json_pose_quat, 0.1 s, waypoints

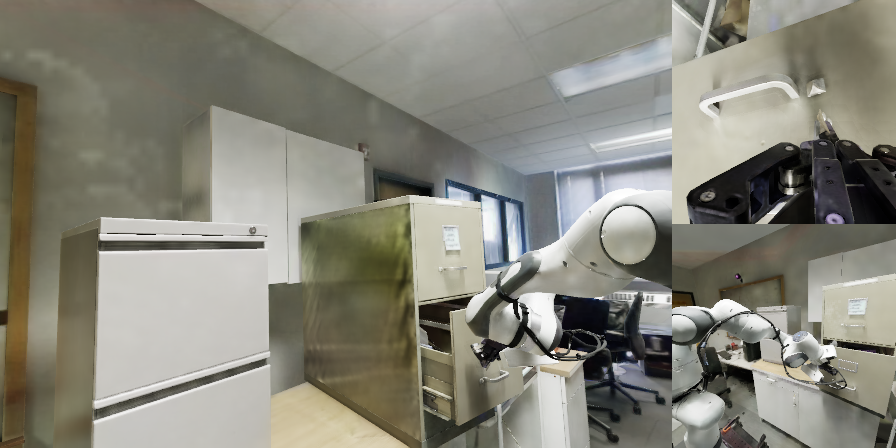R 509 -421 271, 57 -33 -75, 52 85 2, 0. Camera 51 523 605, 75 -65 8, -65 -76 -3
{"arm": {"position": [0.509, -0.421, 0.271], "rotation": [0.343, 0.258, 0.899, -0.088], "gripper": 0.000}}

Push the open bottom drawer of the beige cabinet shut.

{"arm": {"position": [0.573, -0.425, 0.274], "rotation": [0.338, 0.256, 0.901, -0.093]}}
